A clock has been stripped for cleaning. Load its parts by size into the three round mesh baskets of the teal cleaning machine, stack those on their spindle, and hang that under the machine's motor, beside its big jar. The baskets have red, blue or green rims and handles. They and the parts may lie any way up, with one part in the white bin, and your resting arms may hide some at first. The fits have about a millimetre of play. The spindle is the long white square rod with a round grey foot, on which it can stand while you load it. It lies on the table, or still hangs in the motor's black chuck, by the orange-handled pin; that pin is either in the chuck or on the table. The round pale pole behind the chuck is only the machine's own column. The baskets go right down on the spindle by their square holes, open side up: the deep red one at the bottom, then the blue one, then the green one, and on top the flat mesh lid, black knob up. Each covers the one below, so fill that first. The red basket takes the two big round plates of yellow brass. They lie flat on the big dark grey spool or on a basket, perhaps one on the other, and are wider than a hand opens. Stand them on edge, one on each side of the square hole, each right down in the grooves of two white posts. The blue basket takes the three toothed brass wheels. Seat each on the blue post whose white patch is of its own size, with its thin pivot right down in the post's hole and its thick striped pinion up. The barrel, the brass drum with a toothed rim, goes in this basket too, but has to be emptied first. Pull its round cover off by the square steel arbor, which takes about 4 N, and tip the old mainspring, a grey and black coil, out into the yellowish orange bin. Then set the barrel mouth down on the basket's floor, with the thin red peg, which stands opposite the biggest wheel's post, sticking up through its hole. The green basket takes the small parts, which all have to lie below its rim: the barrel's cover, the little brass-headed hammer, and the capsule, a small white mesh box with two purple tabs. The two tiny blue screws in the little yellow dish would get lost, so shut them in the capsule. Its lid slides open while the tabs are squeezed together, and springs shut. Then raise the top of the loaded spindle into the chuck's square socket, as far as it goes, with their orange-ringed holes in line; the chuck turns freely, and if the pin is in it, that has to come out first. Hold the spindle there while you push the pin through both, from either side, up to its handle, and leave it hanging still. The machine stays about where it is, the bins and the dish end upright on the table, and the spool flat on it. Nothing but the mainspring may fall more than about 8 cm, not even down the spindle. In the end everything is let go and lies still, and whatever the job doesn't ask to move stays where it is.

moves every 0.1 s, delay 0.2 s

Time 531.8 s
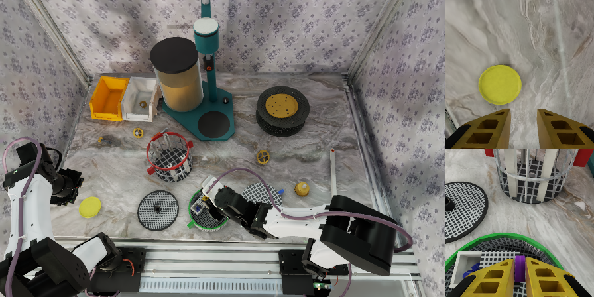C562 R481708318436559550561500579008 L381696319487597521525482595021

R497508501501500501492
R498506502
R498503501
R499502501
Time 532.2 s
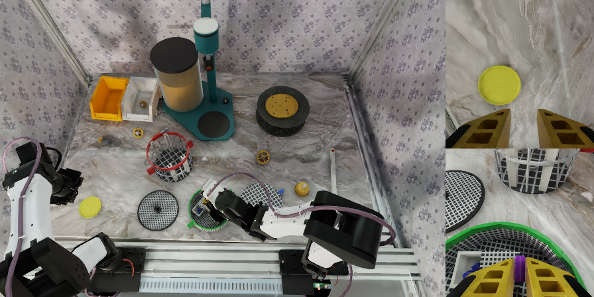C562 R481712318436559549561500579008 L381696319487597522525482595021

hold
R499502500
R499502500
R499502500
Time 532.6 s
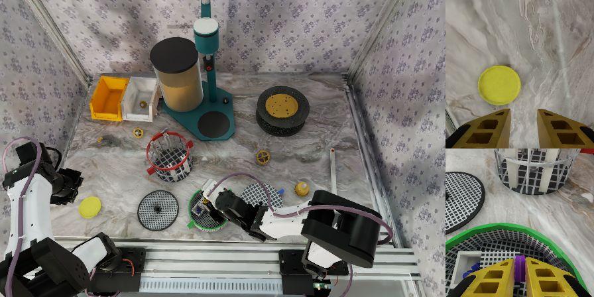C562 R481712318436558550561500579008 L381696319487597522525482595021

R500502500
hold
hold
R496500496499501500531
